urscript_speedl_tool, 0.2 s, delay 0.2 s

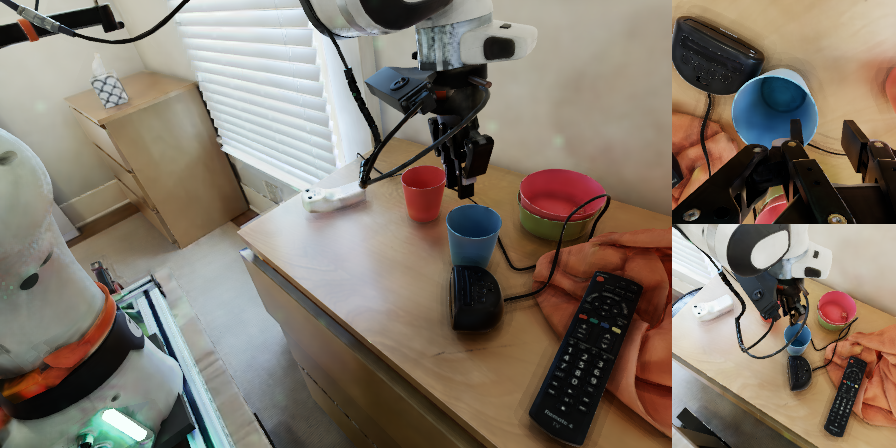R 127 318 459, 3 99 -12, -22 12 97, 35. Camera 441, -11 61 78, 98 18 0

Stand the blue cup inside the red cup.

speedl(in_tool([0.000, 0.003, 0.099, 0.00, 0.00, 0.00]), a=5)
rq_move(153)
